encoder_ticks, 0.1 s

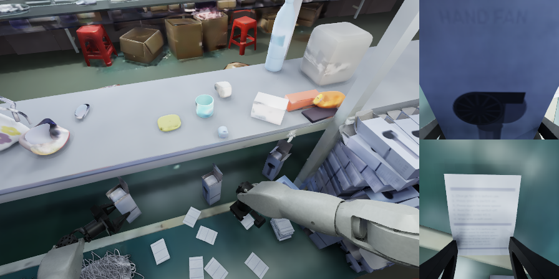R joints -47 -25 94 63 102 53 13, 522 -82 62, 0 0 -100, -64 77 0, 52. L joints -2 25 10 -52 19 -27 63, 506 424 148, 73 -66 -18, -67 -74 2, 67. Torso joints -67. Base. Head 0 49. Camera 158 60 992, 66 0 -75, 0 -100 0
1508,1769,3122,2761,3214,2647,2201,52,2023,2329,2157,1456,2265,1739,2770,67,-67,0,0,2048,2048,2602

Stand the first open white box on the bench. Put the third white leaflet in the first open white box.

1508,1745,3116,2809,3212,2623,2212,50,2000,2319,2145,1413,2249,1777,2748,65,-67,0,0,2048,2048,2602
